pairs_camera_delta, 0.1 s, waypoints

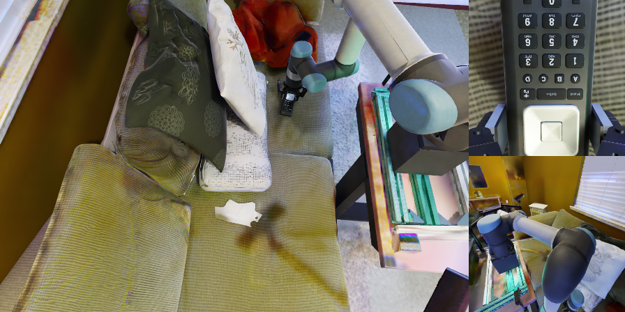R 255 -272 1384, 1 45 89, 97 22 -12, 50. Camera 1154, 0 -45 -89

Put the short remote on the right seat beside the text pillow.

position x=+2 y=+3 z=+12 rotation rx=-0.1 ry=+0.1 rz=-0.3 grip=-40
